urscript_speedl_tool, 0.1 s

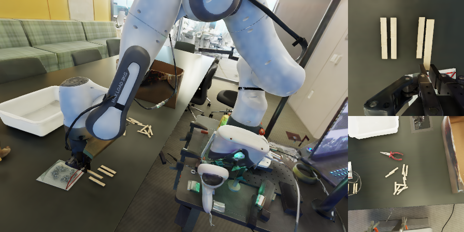R -245 542 442, -1 100 -2, -36 -2 -93, 9. Camera 599, 8 51 86, 99 -16 0

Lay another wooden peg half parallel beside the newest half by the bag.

speedl(in_tool([0.008, 0.022, 0.047, 0.00, 0.00, 0.00]), a=5)
rq_move(254)
